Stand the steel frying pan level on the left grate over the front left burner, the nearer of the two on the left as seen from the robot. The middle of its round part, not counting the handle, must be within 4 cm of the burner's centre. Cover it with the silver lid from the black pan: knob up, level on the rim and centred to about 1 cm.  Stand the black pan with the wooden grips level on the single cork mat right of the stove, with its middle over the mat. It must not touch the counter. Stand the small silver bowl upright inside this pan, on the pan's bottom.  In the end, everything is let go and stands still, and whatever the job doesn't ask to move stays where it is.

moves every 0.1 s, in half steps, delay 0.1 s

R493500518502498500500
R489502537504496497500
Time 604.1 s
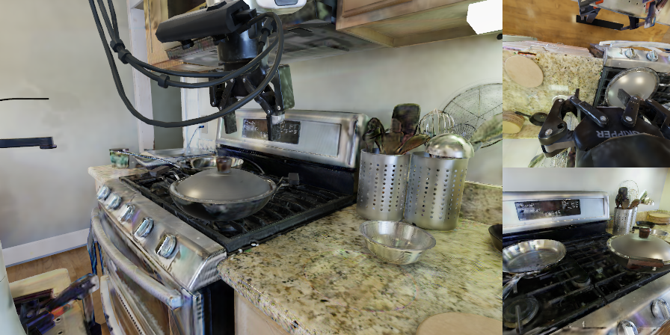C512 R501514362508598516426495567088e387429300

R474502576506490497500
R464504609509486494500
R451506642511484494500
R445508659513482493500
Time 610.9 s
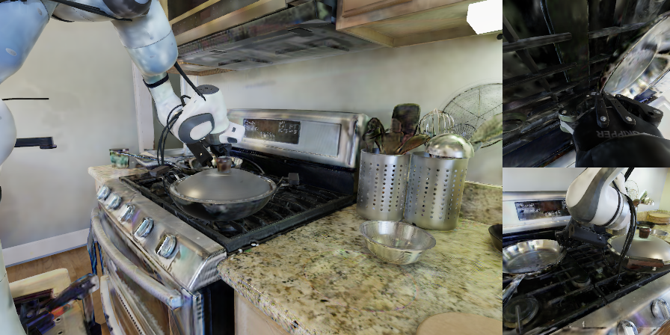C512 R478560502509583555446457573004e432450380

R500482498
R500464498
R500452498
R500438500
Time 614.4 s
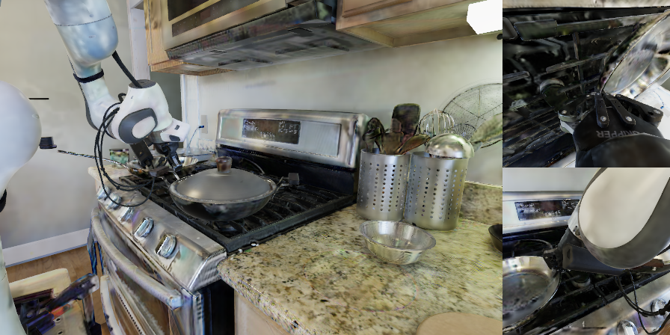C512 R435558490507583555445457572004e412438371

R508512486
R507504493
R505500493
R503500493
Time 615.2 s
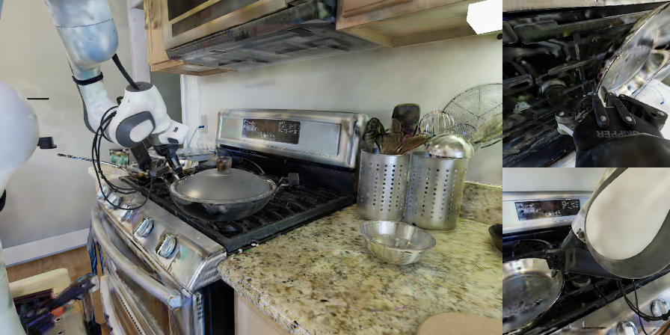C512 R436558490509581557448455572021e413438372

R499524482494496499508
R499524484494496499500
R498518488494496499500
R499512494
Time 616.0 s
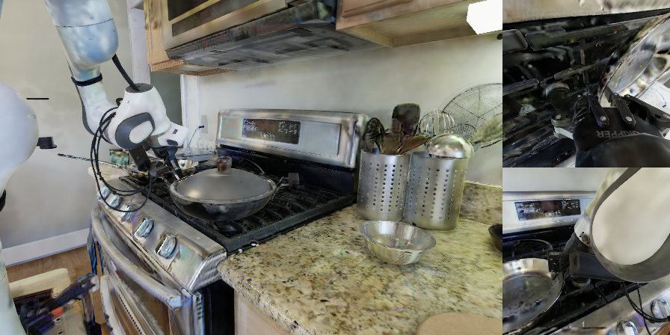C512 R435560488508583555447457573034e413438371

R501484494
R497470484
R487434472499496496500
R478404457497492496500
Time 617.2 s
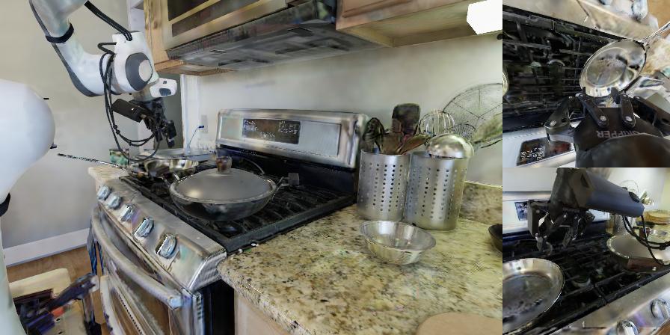C512 R427528486509590543420480557067e408428351

R413428567479454474513
R422462564483464477514
R436486561488472482506
R459500551493482487500
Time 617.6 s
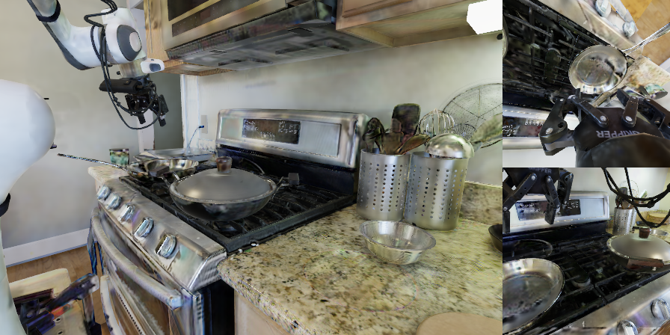C512 R416516492510593535408495540087e406428352

R476504537497490493500
R485500527499494496500
R486496521
R487494517
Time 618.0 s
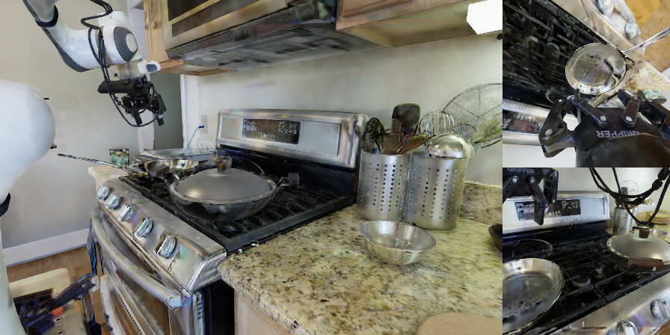C512 R413517495513593533406500535088e403430356

R487494515
R486498513
R490500510
R493502507
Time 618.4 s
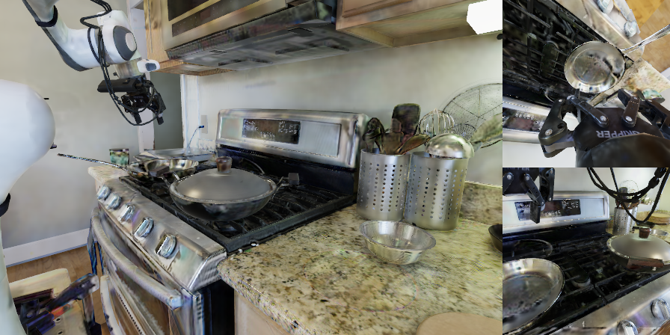C512 R412516496513593534406501534088e402430357

R496502503
hold
hold
hold
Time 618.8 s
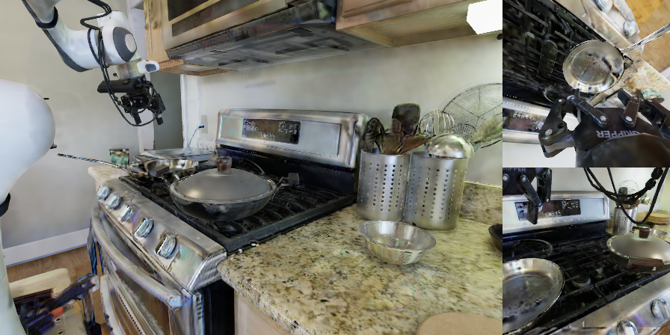C512 R412517497513593534406500534088e402431358

hold
R511498482
R522498467
R548496432
R568494398
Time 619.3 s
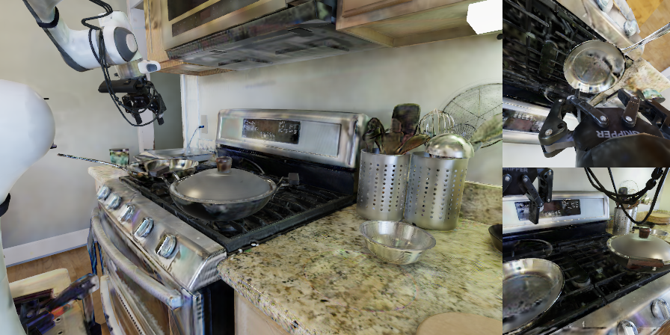C512 R413517496513593534406500534088e403430357

R590488363
R600486339
R601486326505498503500
R596490321507496505500
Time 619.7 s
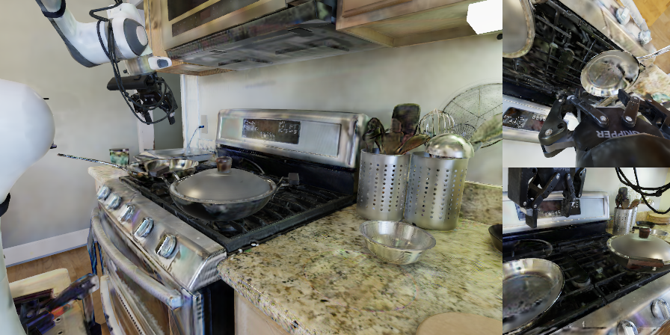C512 R429515482515594531407503536088e411426345

R590492320507496505500
R585494323507494505500
R583496326509494504500
R583498327507494505500
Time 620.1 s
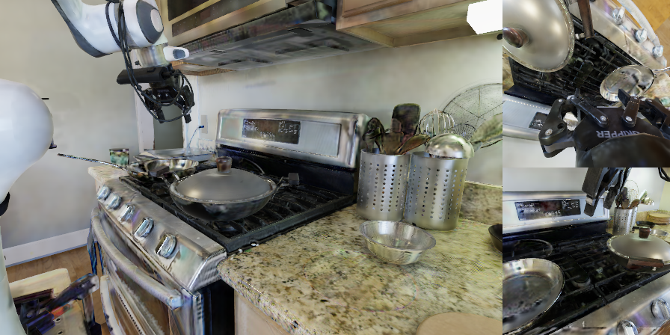C512 R446513458515594531407503537088e421424323

R583498327507494505500
R582498330505494503500
R580498332505494503500
R579498336507494503500
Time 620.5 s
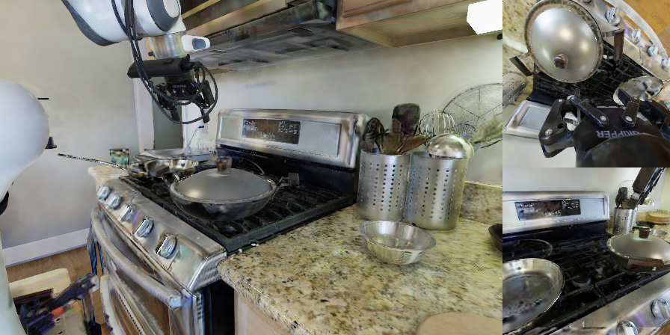C512 R463512435514594531407502537088e425428300

R570500354507494503500
R561502370507494503500
R539504403506494501500
R521508431504494501500
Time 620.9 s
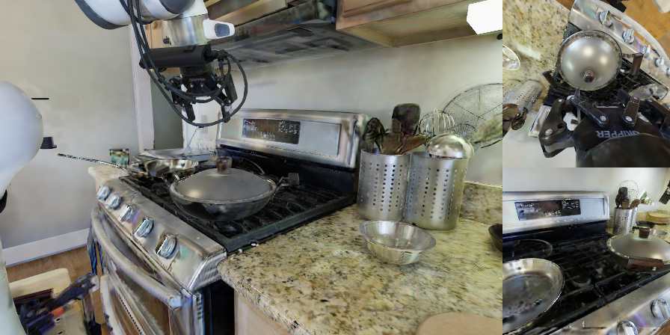C512 R478510413513594532407501536088e423435282

R503510463504496499500
R495514483
R491514494
R491516496
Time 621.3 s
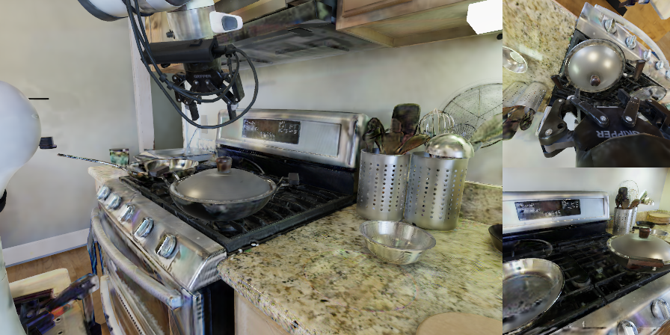C512 R480509407512593534407500536088e421439276

R491514498
R493514497
R494510499
R494506501
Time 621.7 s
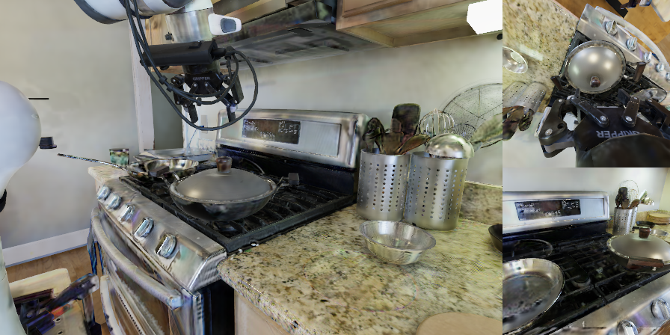C512 R480511406513594533406501535088e422439275

R495500505
R495498507
R498498509
R499500506
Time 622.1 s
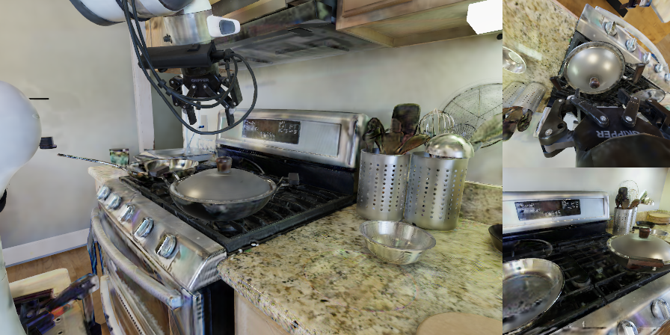C512 R479511406512593534406500534088e422441274

R503500504
hold
hold
hold
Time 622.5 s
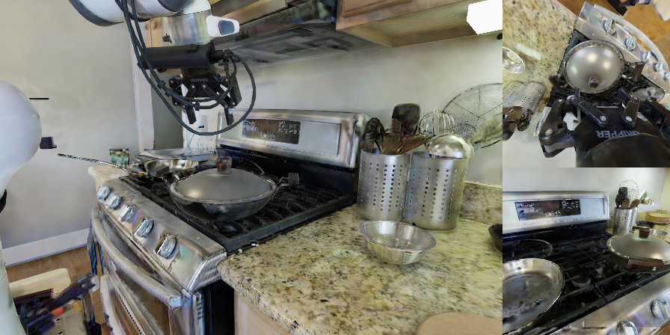C512 R479511407512593535406500534088e422441274

hold
hold
hold
hold
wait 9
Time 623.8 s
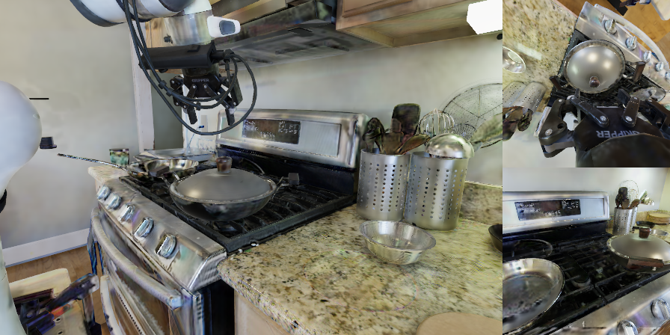C512 R479511407513593535406500535088e423440275

hold
R502518512
R507536525
R514570550
R516600572
R514614575
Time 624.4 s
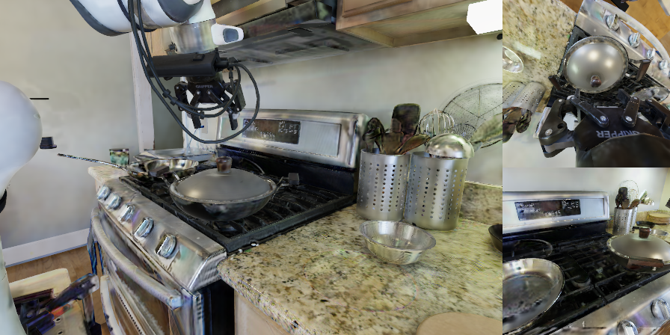C512 R481515411513593536406499535088e424437280

R515618570
R512596553
R511574537
R506540523
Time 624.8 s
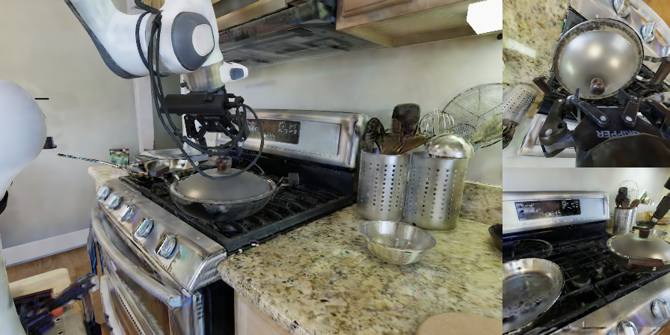C512 R483531419513593535406501534088e429430296

R503516516
R500502510
R498498509
R495498507503500506460
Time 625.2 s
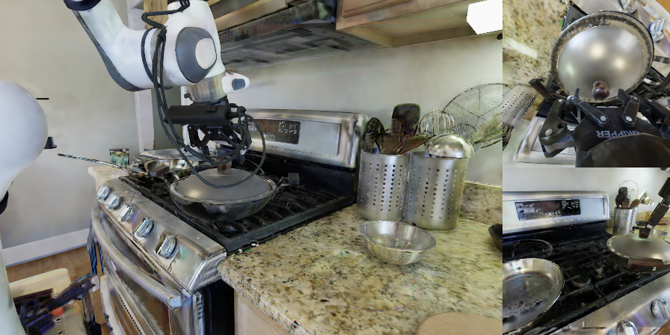C512 R485535421514593533406502534088e430428302

R493498505503498504460
R494498503500498502460
R496498501500498502460
R498498500500498500460
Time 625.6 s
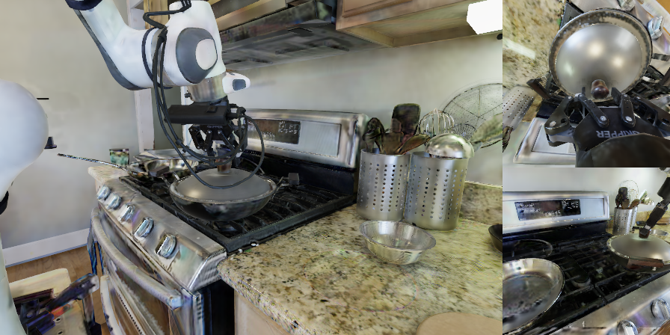C512 R484535422513593534406500535059e430428302

R498500498500498500460
R498500498500498500460
R500500498500498500460
R500500498500498500460
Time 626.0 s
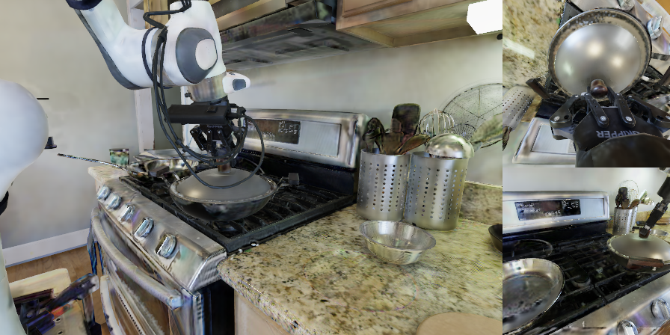C512 R484535422513593534406500535042e430428302

R500500498500498500460
hold
hold
hold
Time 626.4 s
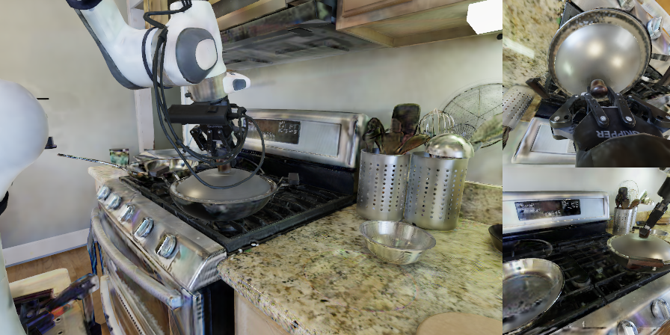C512 R484535422512593534406500534042e430428302

hold
R498482498
R498464498
R498436498
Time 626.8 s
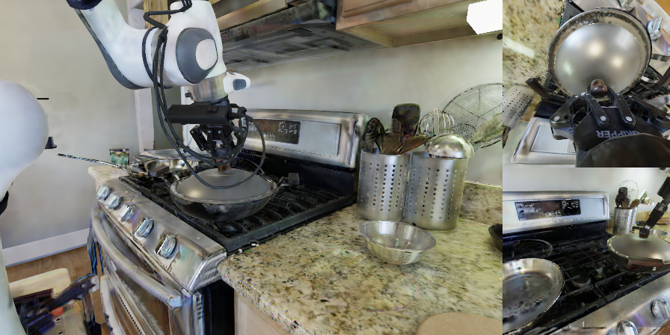C512 R484535422512593534406500533042e430428302

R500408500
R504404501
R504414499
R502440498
